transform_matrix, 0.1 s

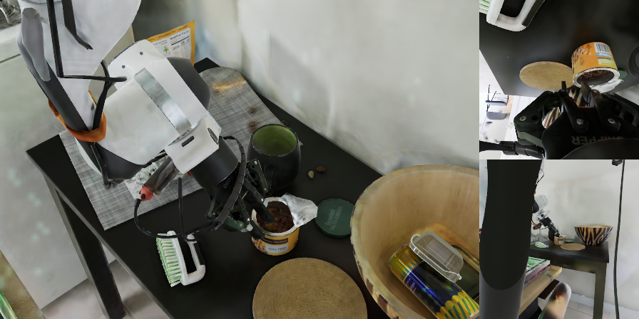R 459 -99 83, 23 -61 -76, 94 35 0, 34. Camera 117 -448 745, 45 53 -72, 76 -65 0
matrix: -0.265 0.936 0.232 0.459 0.707 0.352 -0.613 -0.099 -0.655 0.002 -0.755 0.083; gripper: 0.034

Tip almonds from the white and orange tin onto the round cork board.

matrix: -0.266 0.938 0.221 0.463 0.716 0.346 -0.606 -0.105 -0.645 -0.003 -0.764 0.061
